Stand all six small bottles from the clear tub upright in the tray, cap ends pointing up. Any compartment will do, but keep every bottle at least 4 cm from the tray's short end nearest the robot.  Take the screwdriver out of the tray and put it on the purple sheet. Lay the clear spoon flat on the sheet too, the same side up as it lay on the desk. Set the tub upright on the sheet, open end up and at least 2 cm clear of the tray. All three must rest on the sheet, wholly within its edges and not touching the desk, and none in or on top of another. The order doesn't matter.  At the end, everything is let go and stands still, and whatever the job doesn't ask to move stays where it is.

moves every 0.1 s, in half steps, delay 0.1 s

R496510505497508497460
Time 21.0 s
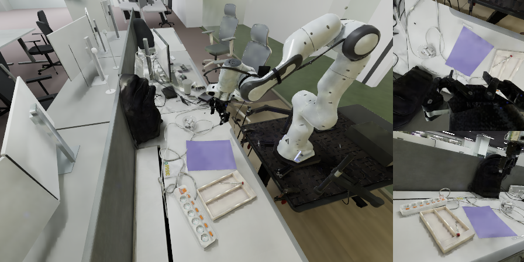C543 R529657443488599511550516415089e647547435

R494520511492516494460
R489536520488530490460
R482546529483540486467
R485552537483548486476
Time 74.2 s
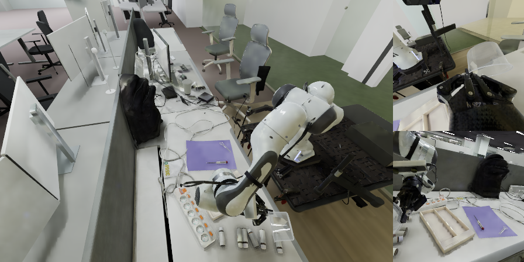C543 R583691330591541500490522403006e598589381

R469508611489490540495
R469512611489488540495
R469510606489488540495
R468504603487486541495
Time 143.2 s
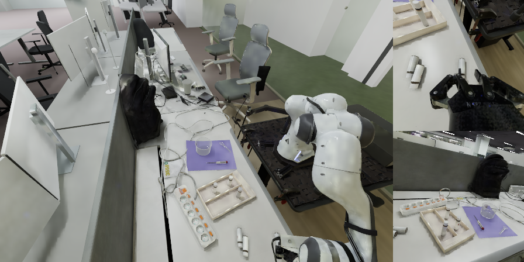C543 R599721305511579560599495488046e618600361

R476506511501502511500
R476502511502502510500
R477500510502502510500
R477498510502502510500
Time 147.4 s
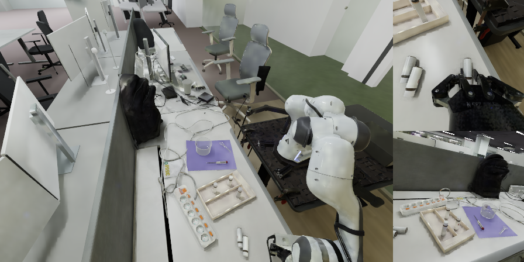C543 R596730309508579561599500488034e616603361

R503500500500500500467
R503500503501500498477
R503500503503500500478
R503500503503500500478
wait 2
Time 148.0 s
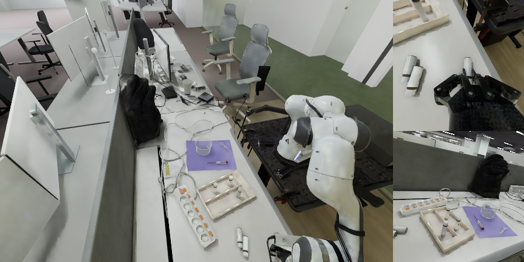C543 R596730309507579561599500488022e616603360

hold
hold
R503474503
R503450503
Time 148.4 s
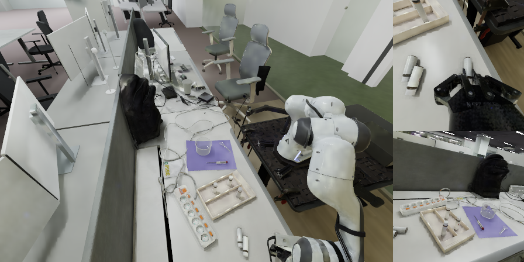C543 R596730309507579561599501488022e617604360

R497416507499506504490
R493384512497512510490
R486386524494522521490
R482404542493532531490
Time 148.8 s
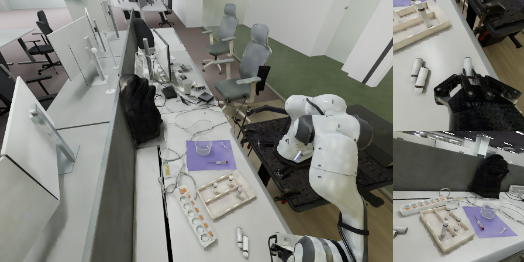C543 R594723308506579561599503486022e617600362

R480432553491538536490
R479460558489540540490
R481474559487542541490
R481478559489542542490
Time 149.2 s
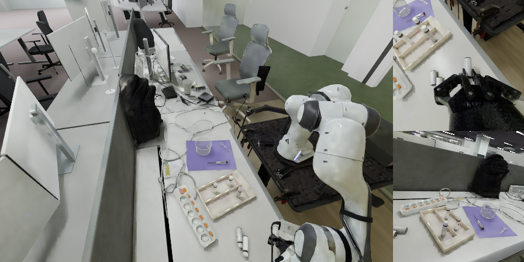C543 R589715312503581558593519469022e619590366

R480476556489542542490
R480474553488540544490
R476474552488538544490
R474474554486538546490
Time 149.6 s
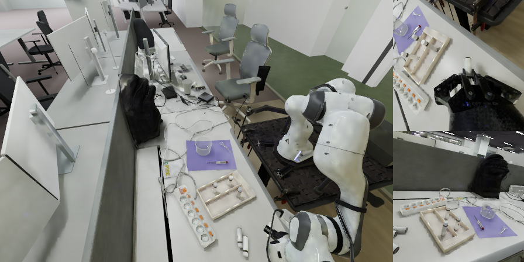C543 R584715318498583555579535450022e621584369

R472474554486538546490
R473474553486538546490
R473474553489536545490
R474474554489536545490
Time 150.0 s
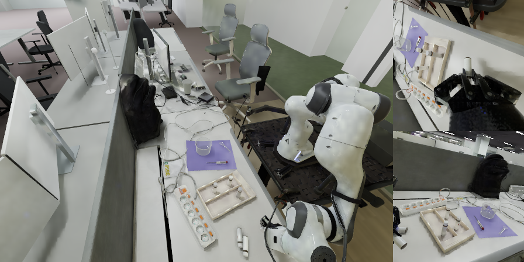C543 R579714324491584553558548434022e624579371

R474476551488536544490
R475476550486536546490
R475476550485536544490
R477478551486536543490
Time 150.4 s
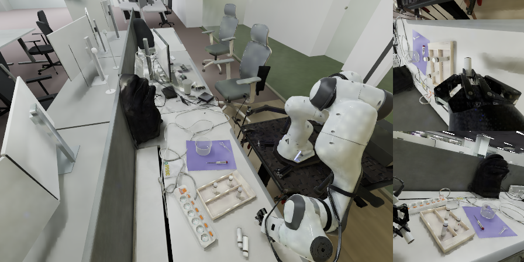C543 R573713330483583553533555423022e626576373

R477478551486536543490
R477478551486536543490
R477480548486536543490
R478480549486536543490
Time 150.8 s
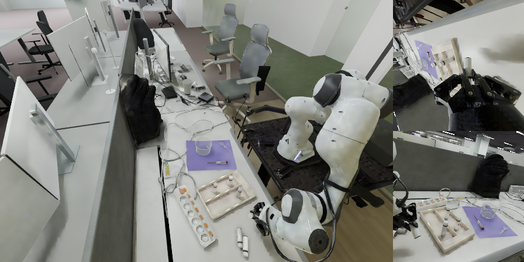C543 R568711336476581554504556418022e628574374

R479480548486536543490
R478482546486536540490
R478482546486534540490
R478484546486534540490
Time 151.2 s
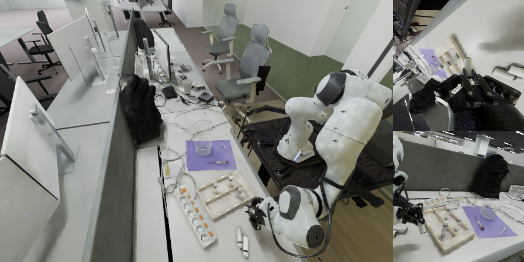C543 R562710341469577556476551418022e630574373

R478486546486534543490
R478490546487536541490
R478492544487534541490
R476494545487534541490
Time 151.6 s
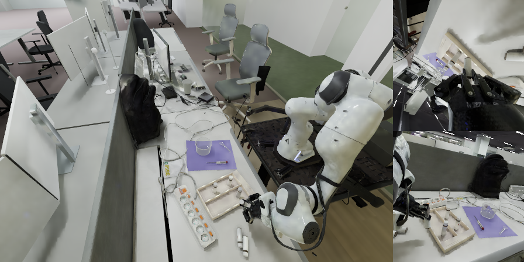C543 R557708347465572559451540423022e632574373

R474496545487534541490
R475498547490536541490
R474500548490536541490
R474500548490536541490e495508493
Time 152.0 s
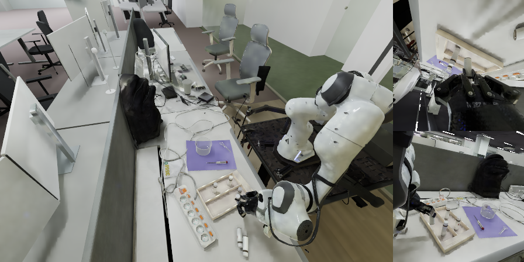C543 R552707353462568563430523433022e633575372

R474512545493536541490
R475522544494534539490
R482520532496524527490
R489528520499514517490
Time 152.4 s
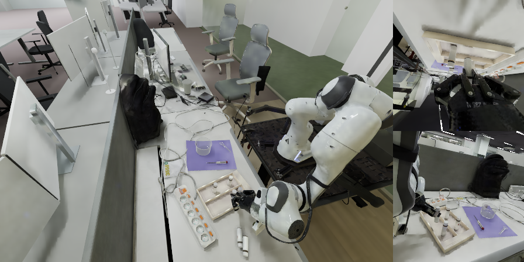C543 R548709358461564567416505446022e633578369

R497530510498506509490
R501532506
R503532505
R506532502
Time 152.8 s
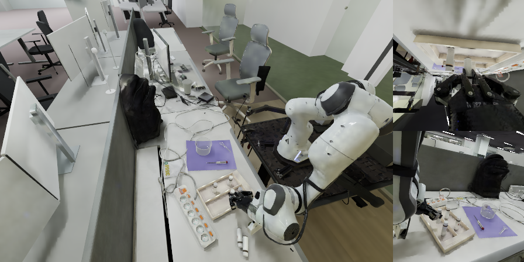C543 R546712360460561569414501450022e633582366

R507530501
R508530499
R508530499
R510532500
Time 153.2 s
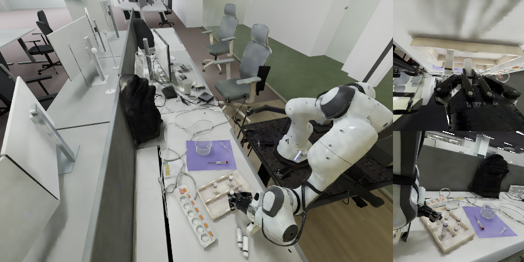C543 R546714360460560569414500449022e632584365

R510530500494502498490
R510526500495502496490
R511520499495502496490
R511518499494502495490
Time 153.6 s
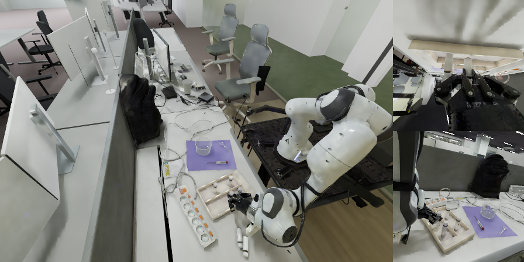C543 R546717360459559569414500449022e632586363

R512514502493504497490
R513514503494504495490
R512512504494504495490
R510508503495502496490
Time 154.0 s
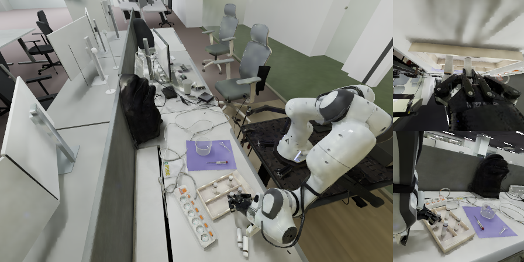C543 R546718360459560569414500449022e632586363

R507502503
R507498501
R509494502
R507494503
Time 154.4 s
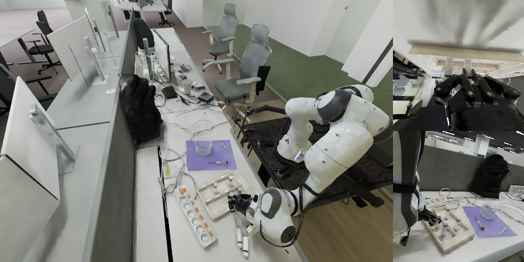C543 R546719360460561568414500450022e631586364

R505494504
R503496503
hold
hold
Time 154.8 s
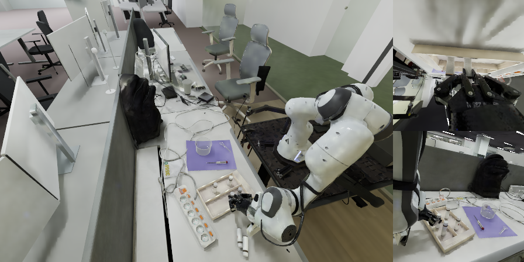C543 R547719360461562568413500450022e631585364

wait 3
R498504499
R498508499
R498512499
R497516500
R497514500
R496514502
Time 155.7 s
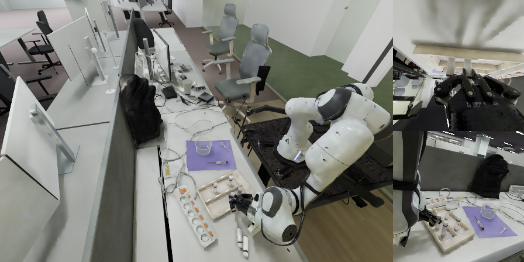C543 R548719360461562568414501450022e631585364

R494512501502500501525
R494512501502500501525
R494512501500500503525
R494512501500500503516
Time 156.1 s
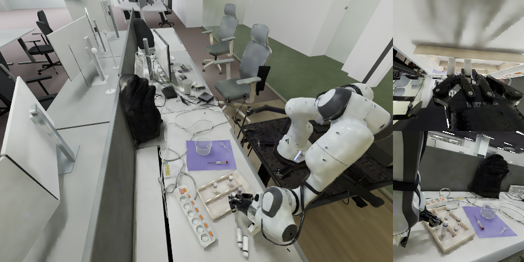C543 R548719360461562568414501450035e631585364

R494510501502500501507
R493508499
R494504498
R494502495
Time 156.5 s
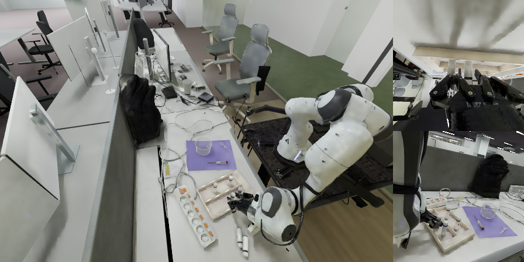C543 R548721361461562568414501450047e631586364

R494498495
R495498496
R496498499
hold
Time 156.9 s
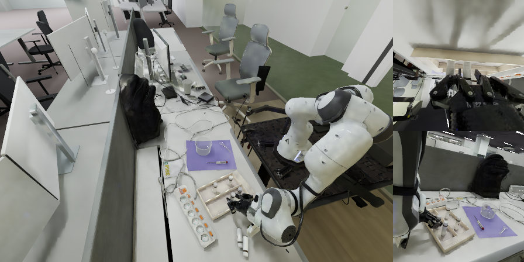C543 R547721360460562568414500449047e631587363

R505480494
R513464484
R522432469
R534404458
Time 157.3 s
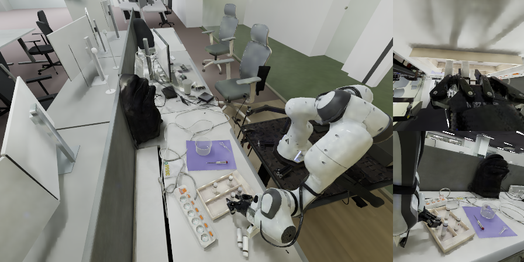C543 R547720359460562567414499450047e631586364

R539402439493510497492
R538414425485520493492
R530440444486518491493
R522462441483522492500
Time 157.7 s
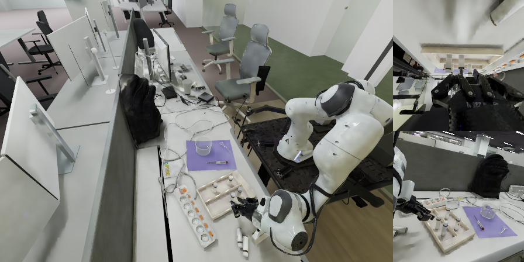C543 R550709349463565566411496454038e633582366

R520482434480528489500
R517490444483526492500
R513492433481528492500
R513496423479530491500
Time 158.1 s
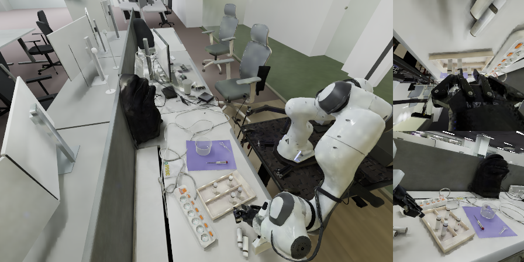C543 R551706339473574562406494467038e631581367

R514500434483526492500
R513500426482528493500
R516502420479532494500
R514502432484528495500
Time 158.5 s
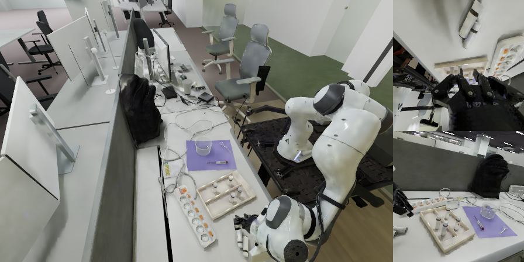C543 R552706328484582555402494480038e627583367

R513502426481530495500
R514502419479532494500
R514502432484528495500
R515502424482530493500
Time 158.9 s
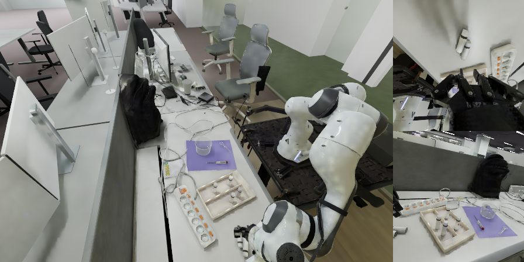C543 R553706316493589545400494495038e624586366

R517504419479532494500
R515504430482528493500e490534484
R515524437485524493500e494542479
R514540444488522496500
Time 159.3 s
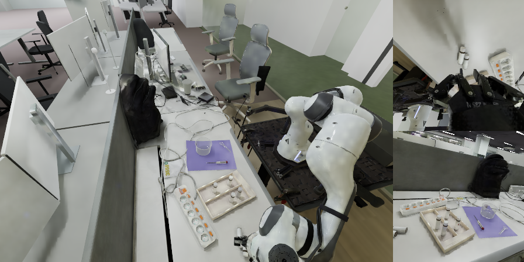C543 R554707305501594534401497510038e621590365

R511548455493518497500
R505552468496512499500
R501550480497506500500
R501544486
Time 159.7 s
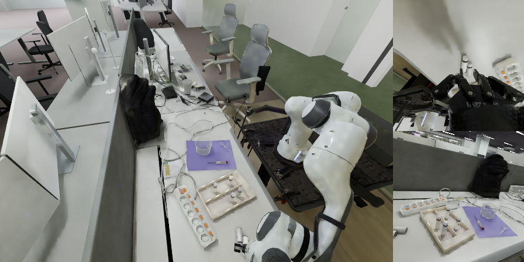C543 R556713300506595530402500518038e620595362

R502538488e509532482
R504530488e514528483
R500524490
R502520491
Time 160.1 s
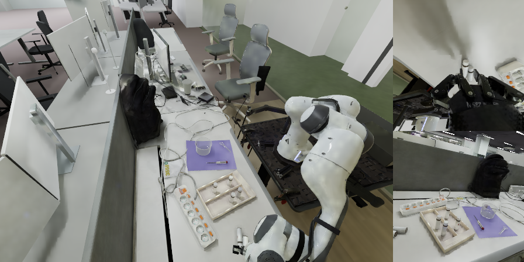C543 R556719299507595529402501521038e620599361

R502518491
R502518491
R503514493
R502510494e517516488
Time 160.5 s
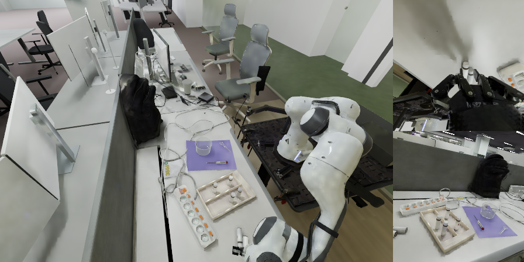C543 R556722299507595529402501521038e620602360

R502506494e517512488
R502502494
R503500493
R505500494
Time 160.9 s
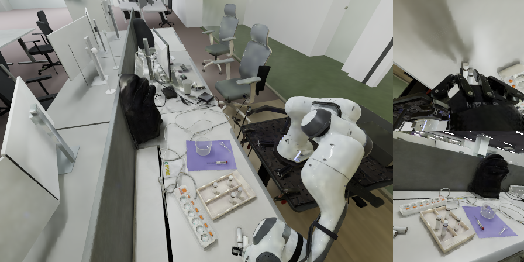C543 R555723299507595529402501521038e621603359

R504500495
R503500497
hold
hold
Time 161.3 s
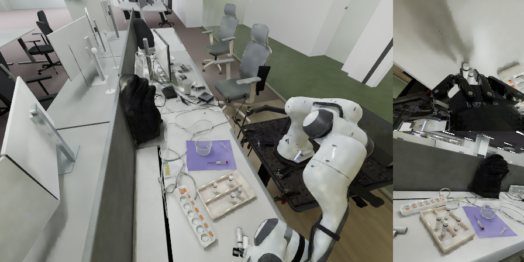C543 R556723298506596529402500519038e622603358

hold
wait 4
R503512500504500498500
R503526500508500496500
R503536500513500497500
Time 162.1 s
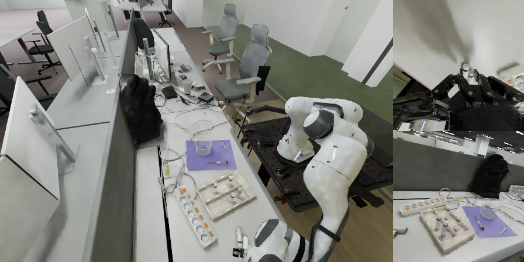C543 R556723298505595530402500519038e622604358

R500542500514500496500
R497540500510502498500
R496532499507504498500
R496518499506504499500e497534495
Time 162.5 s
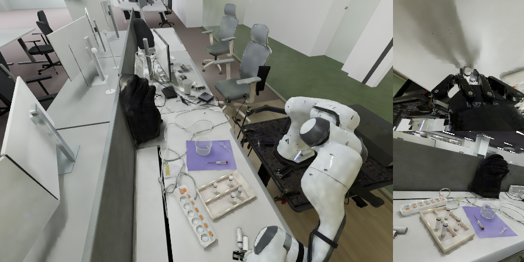C543 R556729298506594534401500517038e621611356

R498506499503506500500e498522496
R501496506
R505494517
R508494525
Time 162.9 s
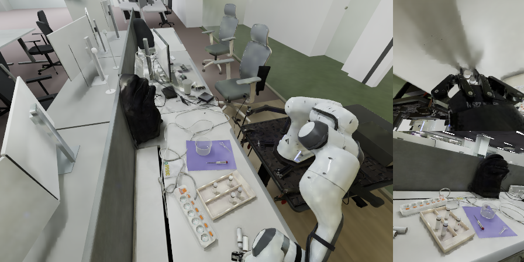C543 R556731297507594534402500518038e621614356

R510494532
R511498527
R511500524
R512502520
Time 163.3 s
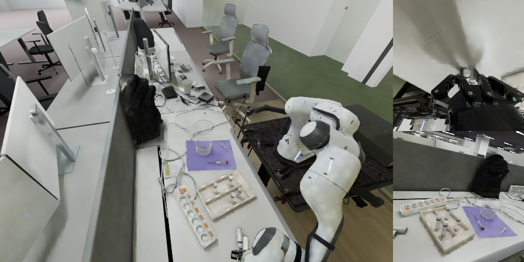C543 R555731299506593536402500518038e621614356

R511502519e518488497
R512502517e518488497
R510502516
R507502513
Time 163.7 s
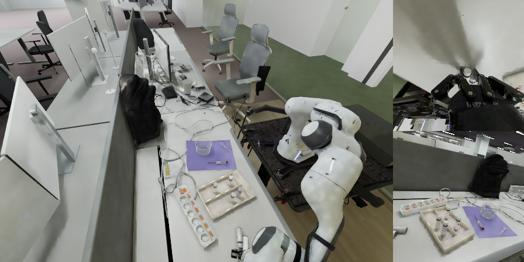C543 R556731300507593535402500519038e622613355

R506502512
R504502511
R504502511
R504502508
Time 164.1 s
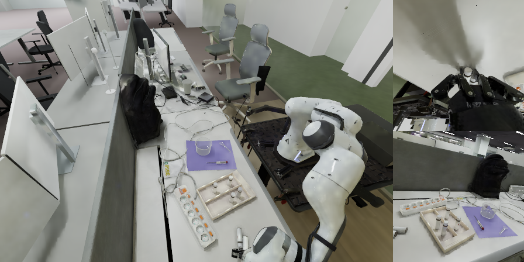C543 R556731300507593536402500519038e623613355

R504502508
R504502508
R503502505500500500462
R503502505500500500462
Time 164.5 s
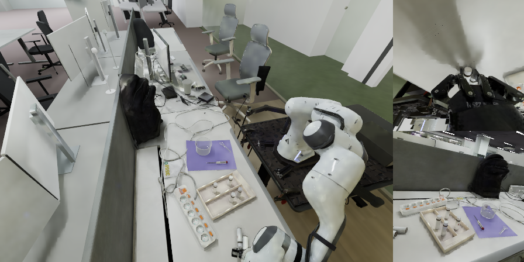C543 R556731301507593536402500519037e624613355

R503502505500500500465
R502504504500500500475
R499504504500500500478
R499504504500500500478
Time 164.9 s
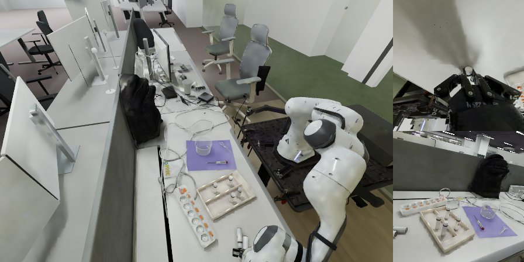C543 R557731301507593535402500519022e624612355

R499504504500500500478
R499504504
R499504504
R499504504
R499504504
R499480504
R499454504
R498416506
R497380503497500500490
R488374524482494501490
R482384547470490502490
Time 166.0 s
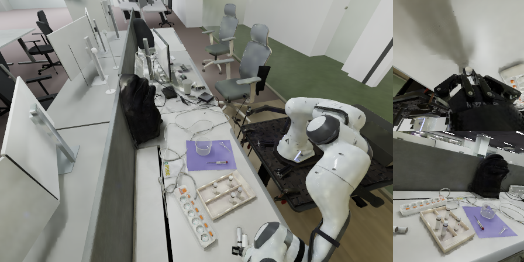C543 R555725301506594534402499519022e625608356

R475416570458488502490
R479446583453486501490
R484464587450486498490
R485470586450484495490
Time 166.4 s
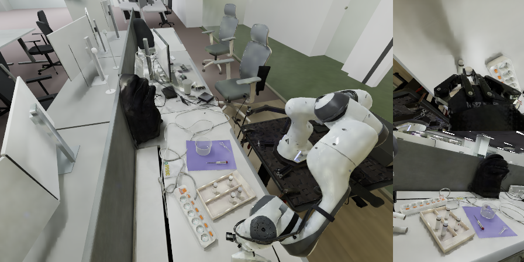C543 R547713309500599515401498512022e627589363

R484468574448482491490
R480462566445480489490
R473456558443478488490
R467452553443476488490
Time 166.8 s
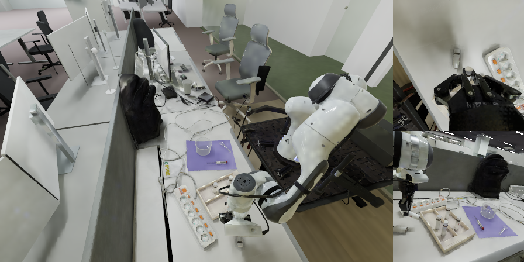C543 R543714323503600491400503503022e622577374

R461450548445476489490
R458452546444476490490
R459454541444476490490
R460456540443474488490
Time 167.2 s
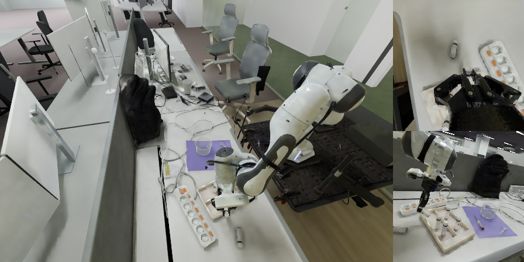C543 R537712335510594467401508491022e611571387

R457454537443474488490
R453454536442474486490
R445454533440476488490
R437460534442476489490
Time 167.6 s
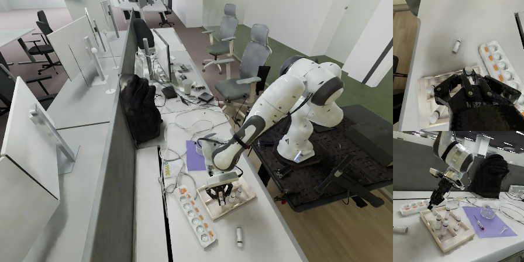C543 R533710345520583448403510479022e602571396

R433470538442476489490
R432476540443476488490
R430480541443476488490
R428482545445474489490
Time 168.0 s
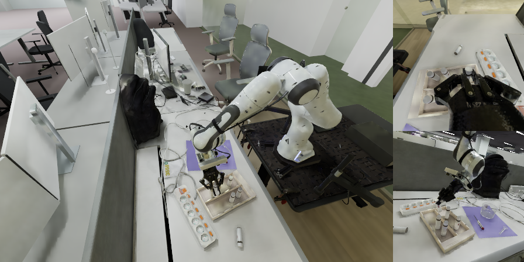C543 R527705356532563429407508465022e590577406

R430498541448476488490
R437512539455476489490
R449518528465480490490
R463528514478484492490
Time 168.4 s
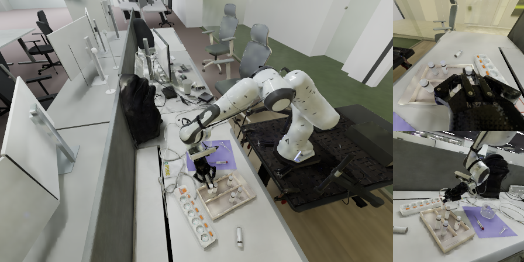C543 R520705364540543419410502456022e578590414

R475526503487486494490
R483520496493488497490
R485512496495490496490
R486504499495492496490
